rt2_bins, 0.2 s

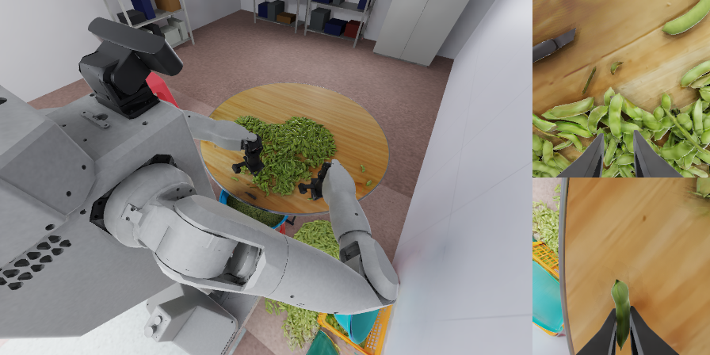R 513 -296 40, -11 11 -99, 74 67 -1, 11. L 463 19 69, -1 1 -100, 47 88 0, 24. Camera -49 -379 906, 50 32 -80, 54 -84 0

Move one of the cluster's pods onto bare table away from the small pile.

0 128 125 113 129 128 134 228 127 129 124 128 127 130 189
